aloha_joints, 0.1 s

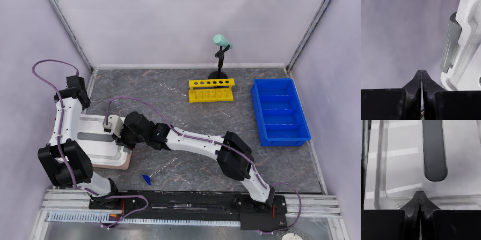R joints 67 123 103 -8 -15 -7, 194 276 175, 8 90 -43, 99 -10 -2, 0. L joints 16 89 79 -62 -46 27, 248 513 214, 1 75 -66, -5 -66 -75, 0. Camera -154 -13 967, 50 4 -87, 3 -100 -4
[0.272, 1.556, 1.376, -1.079, -0.809, 0.464, 0.00, 1.178, 2.149, 1.806, -0.133, -0.253, -0.123, 0.00]

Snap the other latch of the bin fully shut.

[0.265, 1.558, 1.388, -1.093, -0.791, 0.456, 0.00, 1.147, 2.021, 1.776, -0.141, -0.255, -0.110, 0.18]
